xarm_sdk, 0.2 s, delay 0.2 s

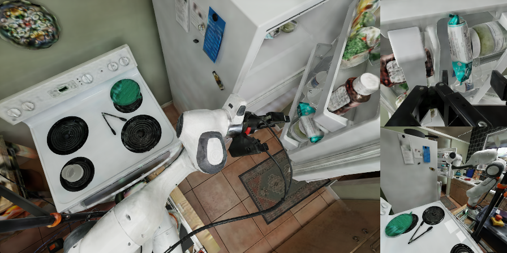R 59 -553 506, -45 -85 -28, 26 17 -95, 60. Camera 50 -181 1073, 28 -20 -94, -59 -81 0
arm.set_servo_cartesian([58.7, -552.6, 506.0, -106.2, 8.3, 149.9])
arm.set_gripper_position(582)

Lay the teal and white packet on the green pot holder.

arm.set_servo_cartesian([57.7, -553.2, 497.1, -104.2, -0.2, 152.8])
arm.set_gripper_position(589)
